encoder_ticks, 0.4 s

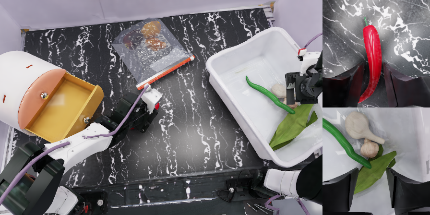R joints -27 83 62 -43 5 -23, 272 -479 115, 35 -30 -89, -13 -96 27, 58. L joints -40 96 45 3 6 5, 286 54 18, 46 -50 -73, -73 -68 0, 41. Camera 17 10 825, 35 -2 -94, -9 -100 -1
1741,2998,2757,1562,2107,1781,58,1597,3144,2558,2080,2116,2109,41

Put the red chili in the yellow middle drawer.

1750,3036,2771,1564,2109,1689,59,1597,3142,2557,2079,2116,2108,16
